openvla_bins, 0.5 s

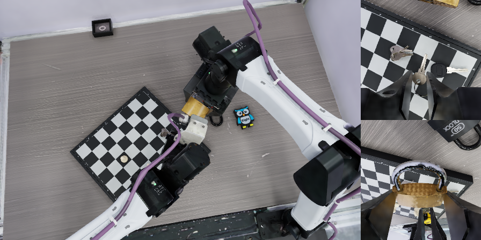R 54 -44 672, -15 19 97, 82 58 1, 66. L -10 69 669, 13 -50 86, 92 38 8, 18. Camera 755, 0 -27 -96

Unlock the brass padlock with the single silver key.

128 129 128 128 128 128 75 130 123 124 133 132 127 0
